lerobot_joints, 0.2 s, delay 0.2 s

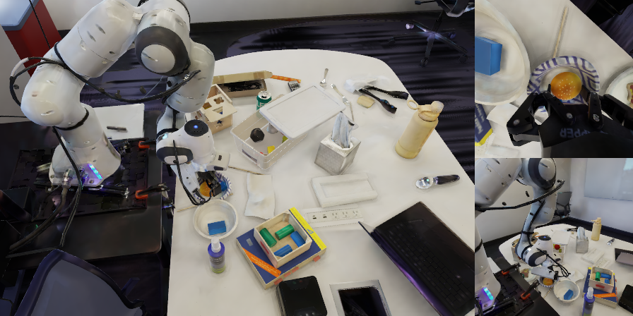R joints -8 50 0 -148 -6 202 -29, 356 -26 21, 5 2 -100, -44 90 0, 70. Camera 353 -753 1087, 9 62 -78, 99 -14 0
{"j1.pos": -7.5, "j2.pos": 50.3, "j3.pos": -0.1, "j4.pos": -148.2, "j5.pos": -6.0, "j6.pos": 202.0, "j7.pos": -28.6, "grip.pos": 80}

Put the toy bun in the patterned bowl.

{"j1.pos": -6.2, "j2.pos": 50.3, "j3.pos": -0.9, "j4.pos": -148.2, "j5.pos": -4.6, "j6.pos": 202.1, "j7.pos": -28.5, "grip.pos": 97}
